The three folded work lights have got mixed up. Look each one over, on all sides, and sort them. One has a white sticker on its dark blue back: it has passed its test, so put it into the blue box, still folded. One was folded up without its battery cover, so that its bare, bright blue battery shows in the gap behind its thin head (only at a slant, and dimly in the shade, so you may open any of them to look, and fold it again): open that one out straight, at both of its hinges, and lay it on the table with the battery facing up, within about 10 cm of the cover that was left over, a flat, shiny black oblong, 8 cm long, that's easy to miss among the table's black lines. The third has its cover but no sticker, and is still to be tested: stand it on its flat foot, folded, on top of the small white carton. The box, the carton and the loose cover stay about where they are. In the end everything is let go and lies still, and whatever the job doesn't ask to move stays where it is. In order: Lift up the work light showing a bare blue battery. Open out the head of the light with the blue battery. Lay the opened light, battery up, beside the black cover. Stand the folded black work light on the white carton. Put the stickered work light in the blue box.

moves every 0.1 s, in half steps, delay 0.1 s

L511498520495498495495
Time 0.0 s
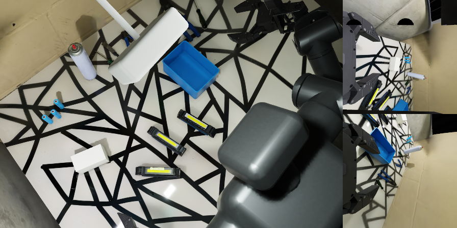C573 R548756416420557521527502596108e633738327 L445758248451557566581501559108e551717170

L521498542490496490495
L536486582486498485485e418550493
L547482602483496481487e352624543
L552478609475494479478
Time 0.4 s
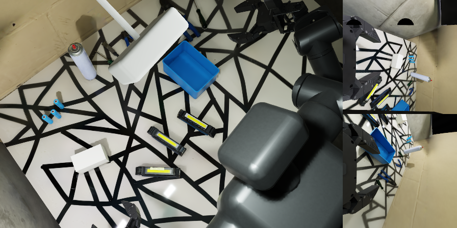C573 R548756416420557521527502596108e633738327 L451760258456568558578497563099e542722169

L525474578485498491484e308574541
L547482592473498481490e229472484
L564476617464498475484e151410496
L586486631454492461487e110382558
